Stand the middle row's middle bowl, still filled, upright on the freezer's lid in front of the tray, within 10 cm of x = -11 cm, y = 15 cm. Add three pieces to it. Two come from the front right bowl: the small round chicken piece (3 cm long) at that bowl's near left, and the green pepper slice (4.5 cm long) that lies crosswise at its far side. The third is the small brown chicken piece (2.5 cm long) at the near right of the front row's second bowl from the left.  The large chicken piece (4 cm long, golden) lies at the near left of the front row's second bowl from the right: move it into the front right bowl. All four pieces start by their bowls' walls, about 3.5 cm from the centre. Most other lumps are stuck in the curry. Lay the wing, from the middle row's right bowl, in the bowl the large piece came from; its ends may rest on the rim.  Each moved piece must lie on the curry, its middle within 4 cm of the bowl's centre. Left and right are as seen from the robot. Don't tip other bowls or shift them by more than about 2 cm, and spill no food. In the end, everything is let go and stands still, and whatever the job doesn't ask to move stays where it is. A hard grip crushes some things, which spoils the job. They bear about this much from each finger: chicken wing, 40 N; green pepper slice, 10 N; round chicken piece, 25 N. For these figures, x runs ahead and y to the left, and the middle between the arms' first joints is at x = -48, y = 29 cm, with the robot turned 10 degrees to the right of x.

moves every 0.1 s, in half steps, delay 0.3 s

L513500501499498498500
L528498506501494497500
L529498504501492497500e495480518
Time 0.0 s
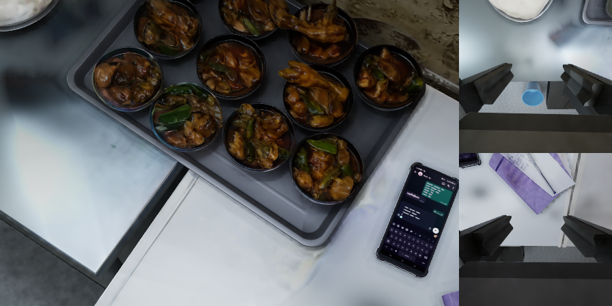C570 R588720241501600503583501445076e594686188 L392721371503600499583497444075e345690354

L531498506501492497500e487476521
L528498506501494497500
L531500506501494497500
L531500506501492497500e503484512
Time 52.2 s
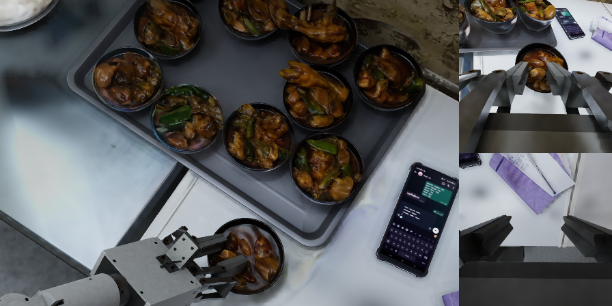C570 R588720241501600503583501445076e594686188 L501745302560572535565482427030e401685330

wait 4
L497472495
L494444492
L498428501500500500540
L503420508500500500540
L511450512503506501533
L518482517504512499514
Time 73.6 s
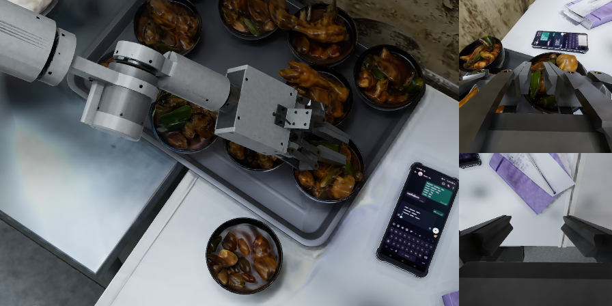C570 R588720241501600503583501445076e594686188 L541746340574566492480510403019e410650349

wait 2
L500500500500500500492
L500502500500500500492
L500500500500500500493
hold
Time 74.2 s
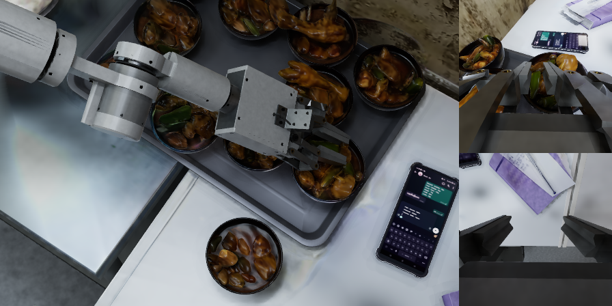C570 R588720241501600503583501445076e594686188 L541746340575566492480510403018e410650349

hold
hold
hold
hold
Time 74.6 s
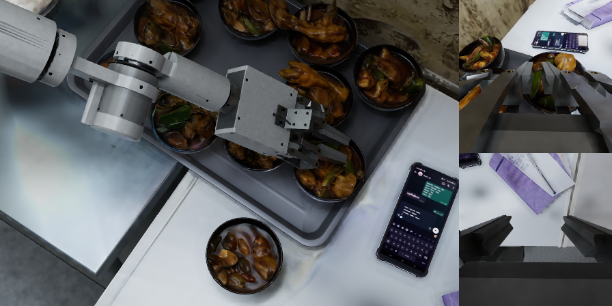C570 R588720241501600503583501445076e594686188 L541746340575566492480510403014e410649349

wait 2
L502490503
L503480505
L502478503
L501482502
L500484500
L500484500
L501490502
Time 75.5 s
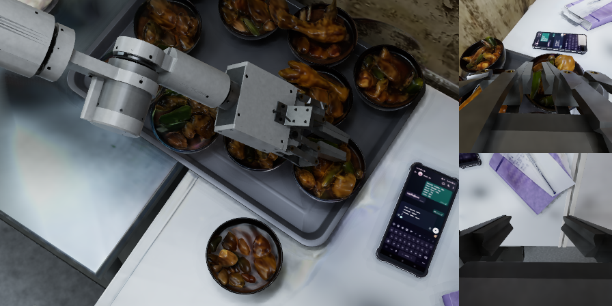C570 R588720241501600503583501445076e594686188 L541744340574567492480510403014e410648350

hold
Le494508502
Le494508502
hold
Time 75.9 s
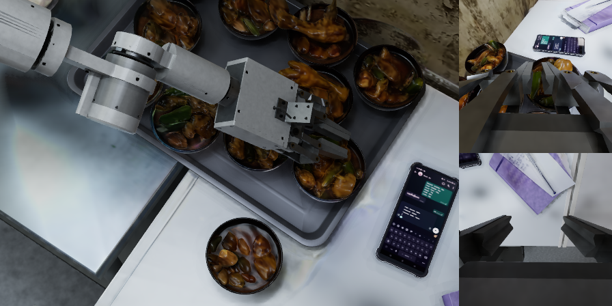C570 R588720241501600503583501445076e594686188 L541742340574567492480510403014e410647351

hold
hold
hold
hold
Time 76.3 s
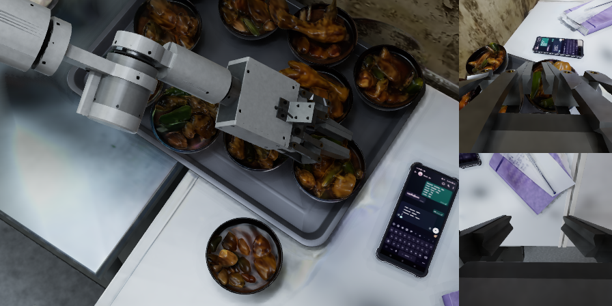C570 R588720241501600503583501445076e594686188 L542741340574566491480510403014e409647351

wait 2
L499482498
L499464498
L491472494
L487482487
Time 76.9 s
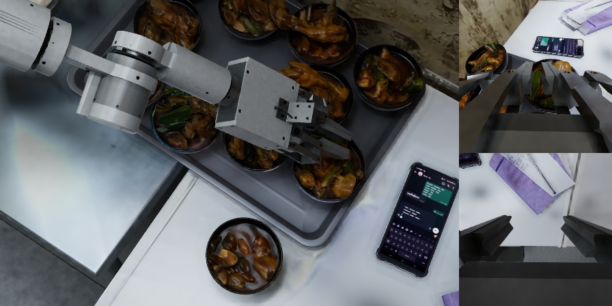C570 R588720241501600503583501445076e594686188 L541741340574567492480510403013e408647352

L484486484
L482490483
L486488486
L484494484
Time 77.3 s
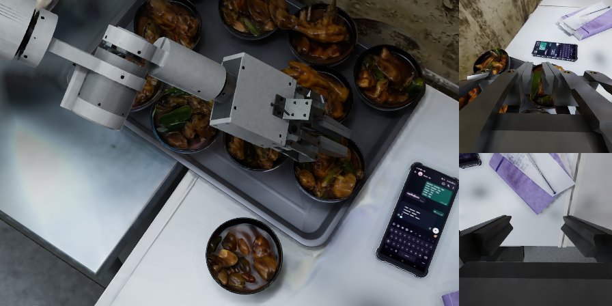C570 R588720241501600503583501445076e594686188 L539735337574567492480510403013e405647355

L482500481
L482502481
L482500481
L482500481
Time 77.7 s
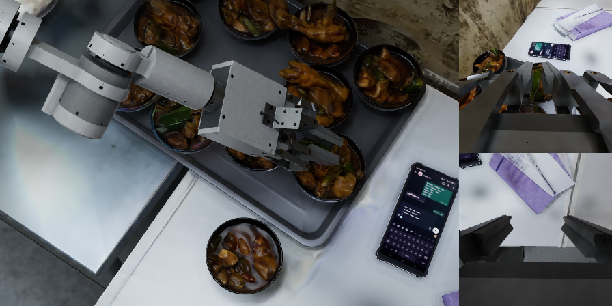C570 R588720241501600503583501445076e594686188 L536733333574567492480511403013e400650358

L482500481
L482500481
L488500486
L488502486
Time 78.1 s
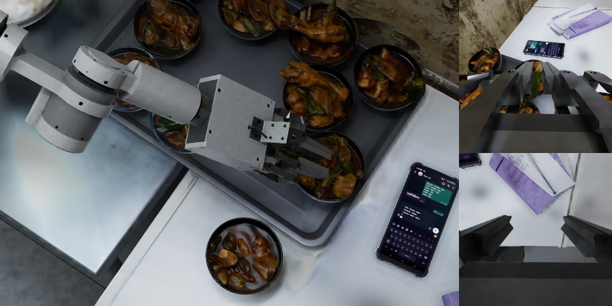C570 R588720241501600503583501445076e594686188 L532733329574567492480511403013e397654359

L483500482
L481500479
L482500481
L482502481
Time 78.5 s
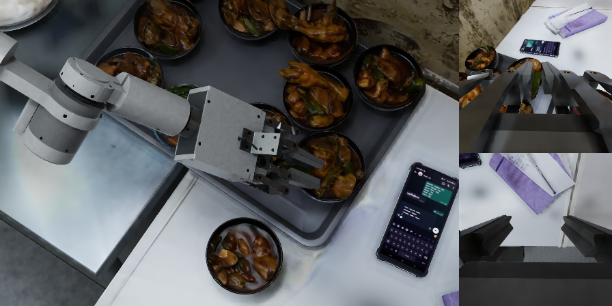C570 R588720241501600503583501445076e594686188 L529733325574567492479511403013e395657359

L482502481e486524497
L481500479e486524497
L485502481
L486502483
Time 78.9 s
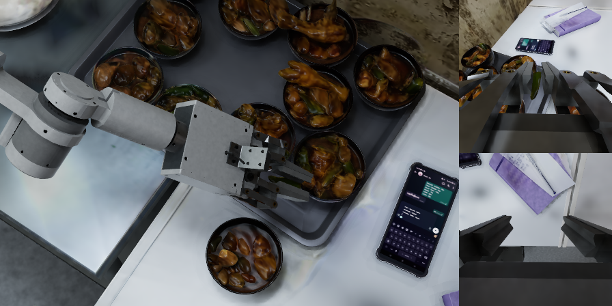C570 R588720241501600503583501445076e594686188 L525733321574567492480511403013e392660359

L482500481
L482500481
L482500481
L481500479
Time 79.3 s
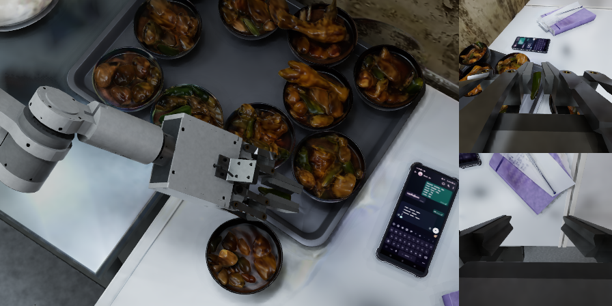C570 R588720241501600503583501445076e594686188 L521733316574567492479511403013e390664359

L482500481
L484500479
L488500486
L491506489
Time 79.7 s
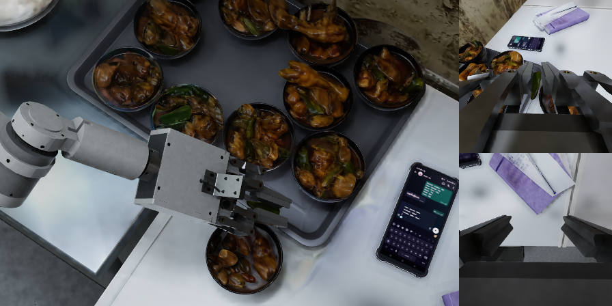C570 R588720241501600503583501445076e594686188 L517733312574567492479511403013e388666358

L490510485
L490510485
L491508487
L492506488
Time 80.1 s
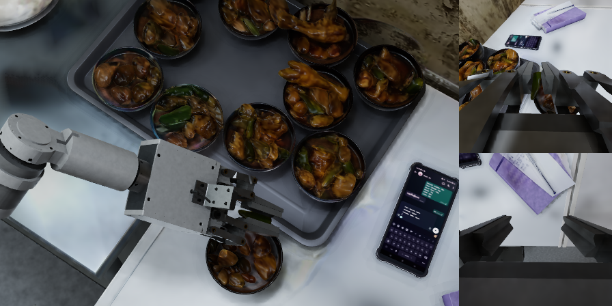C570 R588720241501600503583501445076e594686188 L515734309574567492480511403013e387668358

L492506488
L492506491
L492506491
L494506492
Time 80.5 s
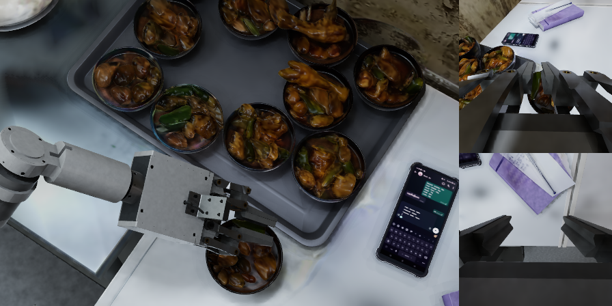C570 R588720241501600503583501445076e594686188 L513735306574567492480511403013e386671357

L497506495
L499508498
L500508500
L499506498
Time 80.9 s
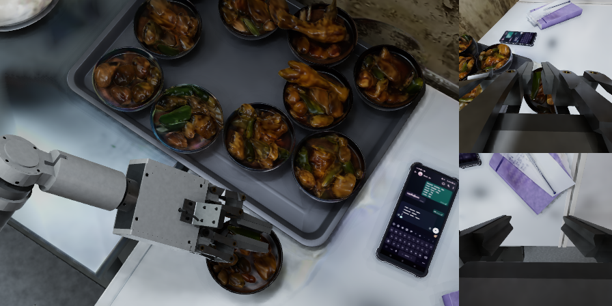C570 R588720241501600503583501445076e594686188 L512737305574567492480511403013e385672356

L500506500e496512493
L500506500e496512493
L499506498
L499506498
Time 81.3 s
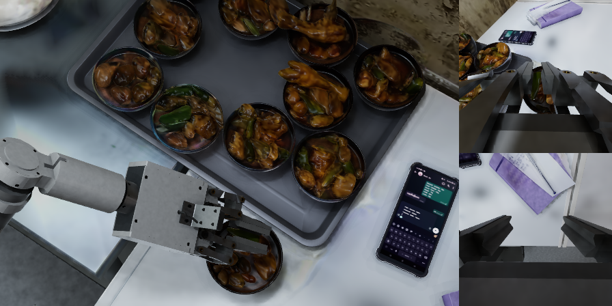C570 R588720241501600503583501445076e594686188 L512738305574567492480511403013e385674355

L500506500
L500504500
L502504499
L500504500
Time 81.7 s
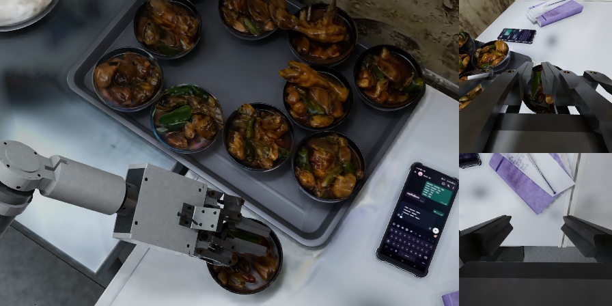C570 R588720241501600503583501445076e594686188 L511739305574567492480510403013e384675355

L499504498
L499504498
L500504500
L500506500
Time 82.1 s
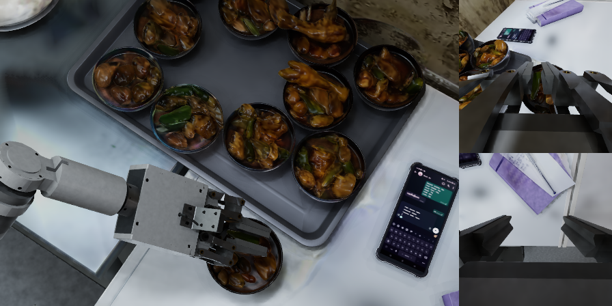C570 R588720241501600503583501445076e594686188 L511740304574567492480511403013e384676354

L500504500
hold
hold
hold
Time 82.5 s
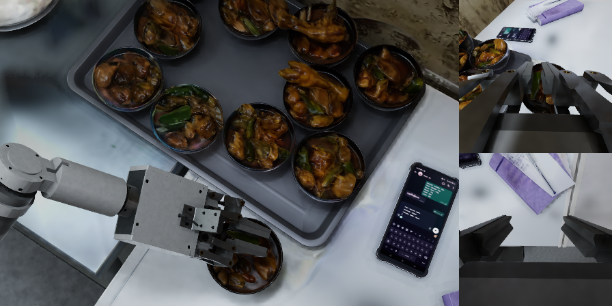C570 R588720241501600503583501445076e594686188 L511741304574567492480511403013e384676354

hold
L500502500
L500504500
L500504500
L500504500
L500506500
L500506500
L500504500
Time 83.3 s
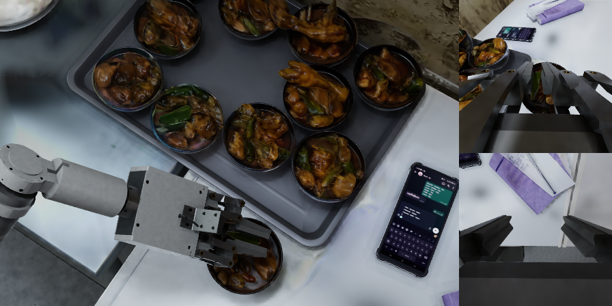C570 R588720241501600503583501445076e594686188 L512741305574567492480511403013e383677354

L500504500
L500506500
L500506500
L499504498
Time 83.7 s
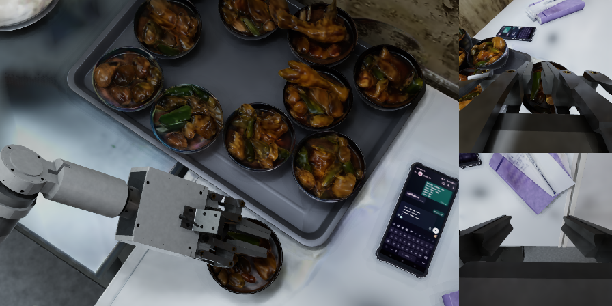C570 R588720241501600503583501445076e594686188 L512742305574567492480511403013e383677353

L500504500
L500506500
L500506500
L500504500
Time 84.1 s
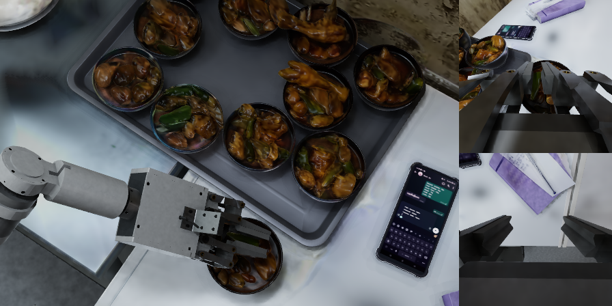C570 R588720241501600503583501445076e594686188 L512743305574566492480511403013e383678353

L500504500
L500506500
L500506500
L500504500
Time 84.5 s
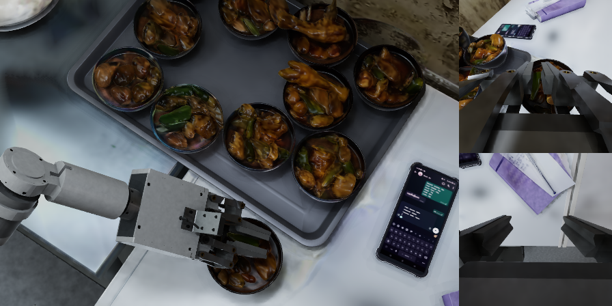C570 R588720241501600503583501445076e594686188 L512744305574566492480511403013e383678353

L500504500
L499504498
L499506498
L500506500
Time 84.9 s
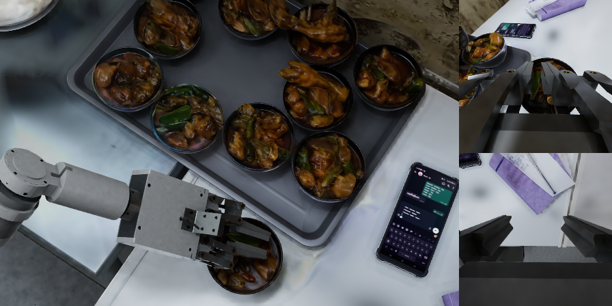C570 R588720241501600503583501445076e594686188 L512745305574566492480511403013e383679353

L500504500
L500504500
L500506500
L500506500
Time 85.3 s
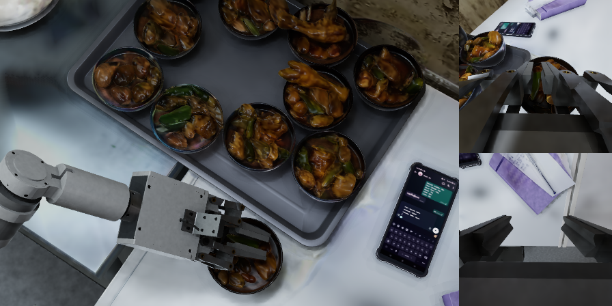C570 R588720241501600503583501445076e594686188 L512746305574566492480511403013e383679352

L500500500
L500500500
hold
hold
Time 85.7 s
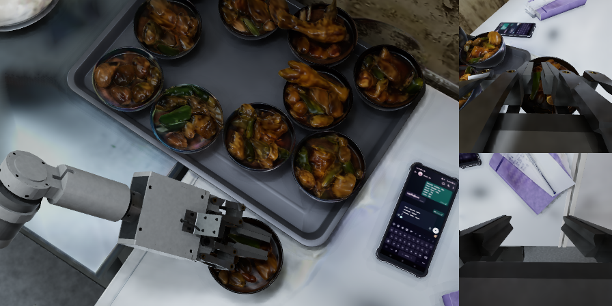C570 R588720241501600503583501445076e594686188 L512746305575566492480511403012e383680352

L500502500500500500509
L500500500500500500509
L500500500500500500507
hold
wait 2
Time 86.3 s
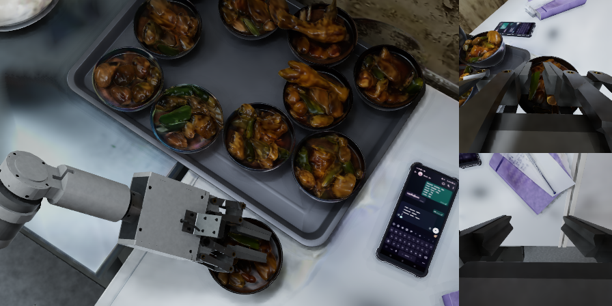C570 R588720241501600503583501445076e594686188 L512747304575566492480511403019e382679352

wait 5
L495470503
L491442508
L496428515500500500540
L502418521502500499540
L510446522501490504540
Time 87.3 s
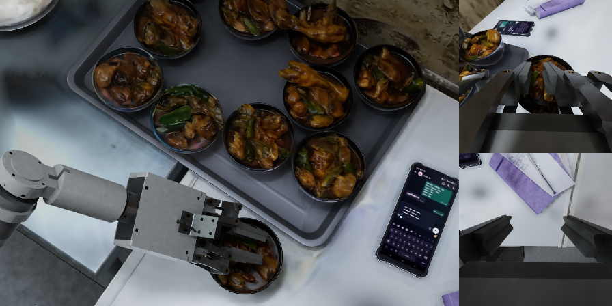C570 R588720241501600503583501445076e594686188 L510742305574567491480510403019e383677354

L517478522498482511525
L517488515497484509513
L516490516497480509506e537494480
L516492521496476512500e545492474
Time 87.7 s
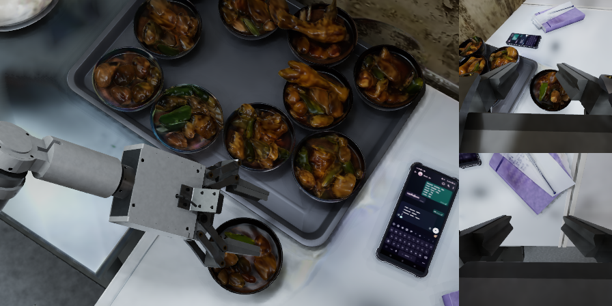C570 R588720241501600503583501445076e594686188 L512731309572570496486509401068e387669357

L514494514498482511500
L514494514499484510500
L517494518497482509500
L519492518497484509500
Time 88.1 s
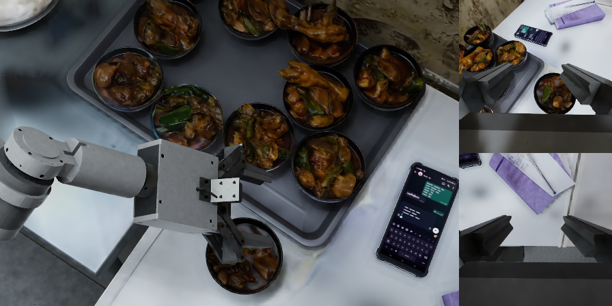C570 R588720241501600503583501445076e594686188 L515729313566575505500506400072e396666353

L516494516498488508500
L514494514498486508500
L515494519498482508500
L519492521498482508500
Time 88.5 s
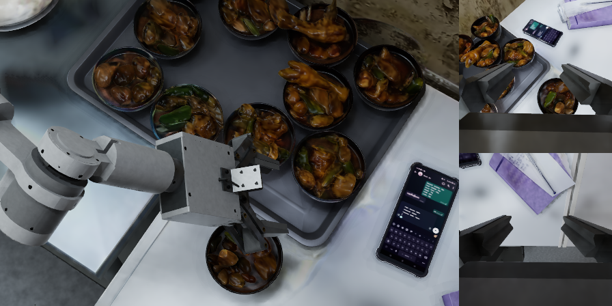C570 R588720241501600503583501445076e594686188 L518728317559580511512505401072e404662349

L514494514497488507500
L514496514495482511500
L516496516496472515500
L512496511499482510500
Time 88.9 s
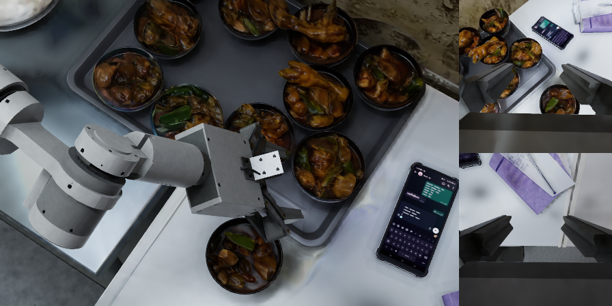C570 R588720241501600503583501445076e594686188 L522727321553583516523504403072e411657344

L513500508498488508500
L516504516497484509500
L517502518498484508500
L512508511498492504500
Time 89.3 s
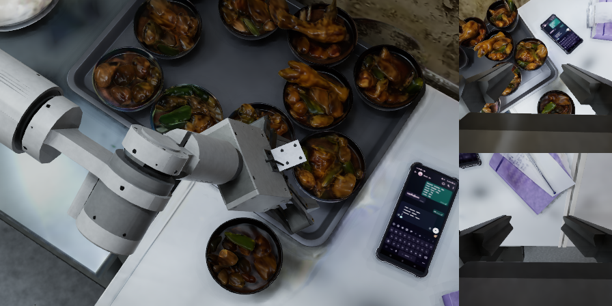C570 R588720241501600503583501445076e594686188 L524728325541588522538505408072e419653336

L509514506
L507518507
L507516510
L507514507
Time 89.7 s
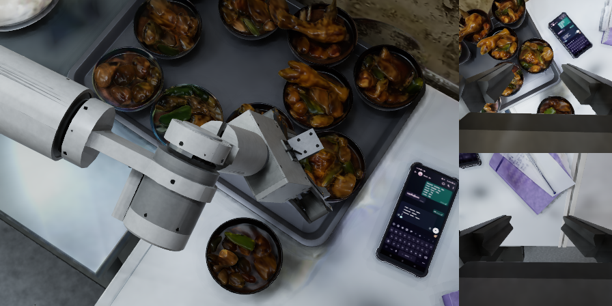C570 R588720241501600503583501445076e594686188 L527729328537590523545505411072e423651331

L506512506e505490497
L505510504e504488499
L505510504
L505508504
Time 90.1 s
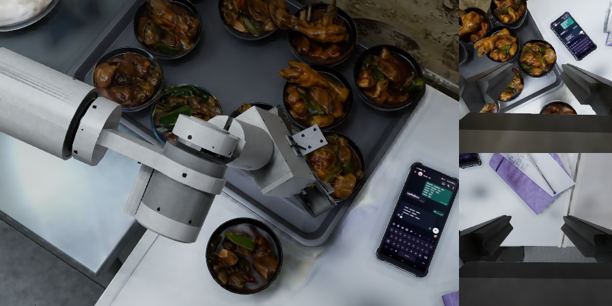C570 R588720241501600503583501445076e594686188 L528733328537590523544505410072e424651330

L503508505
L502508503
L501506502
L501506502
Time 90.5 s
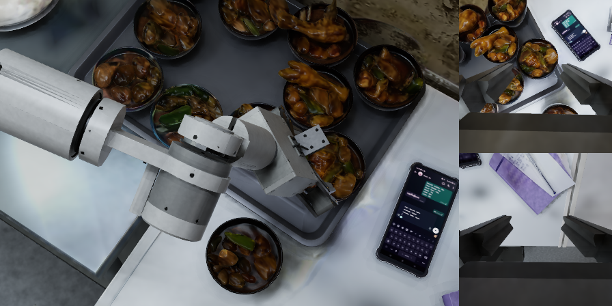C570 R588720241501600503583501445076e594686188 L530734330537590523545505411072e424651329

L501506502e504488499
L501506502e504486499
L502504503
L503504501
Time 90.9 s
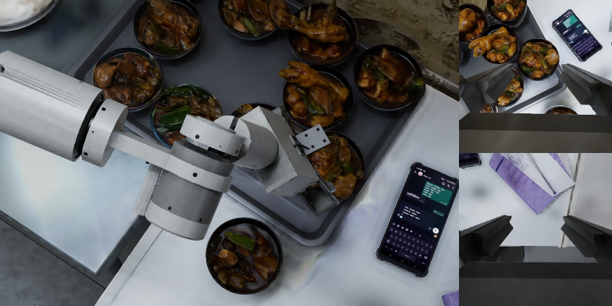C570 R588720241501600503583501445076e594686188 L529736330537590523544505410072e425651329

L500504500
L501504502
L501504502
L501504502
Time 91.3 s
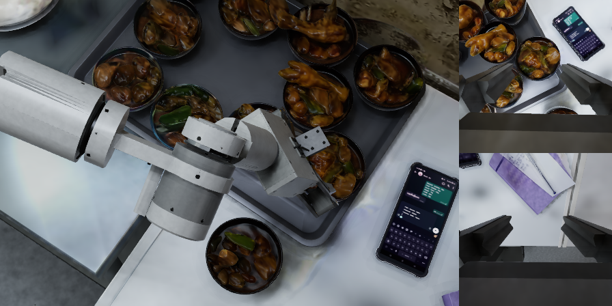C570 R588720241501600503583501445076e594686188 L530737331537590523545504411072e425650329

L501504502
L501504502e504488499
L501504502e504486499
L501504502
